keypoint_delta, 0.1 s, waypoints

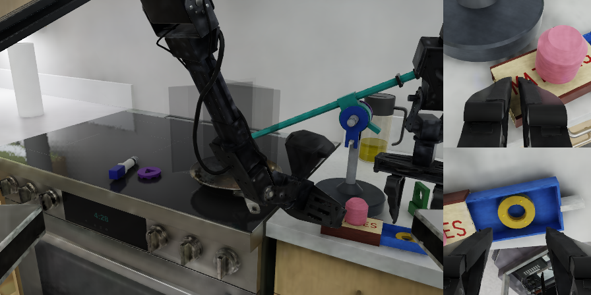R 331 346 607, 0 100 0, 81 0 -59, 46. L 204 361 663, 71 46 54, 61 0 -79, 5. Camera 397, 0 33 94, 100 0 0

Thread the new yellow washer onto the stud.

R491503507490500492510500508 L499501500496503501502503494
